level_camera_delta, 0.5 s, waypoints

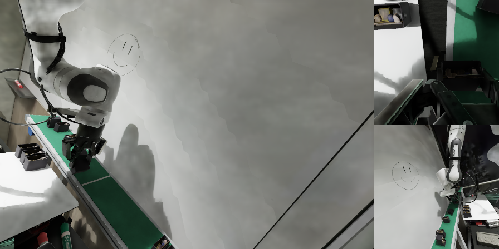R -217 415 482, 8 99 -11, 50 5 86, 50. Camera 511, 12 23 97, 89 -45 0

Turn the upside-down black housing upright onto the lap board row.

R473494473539499566460
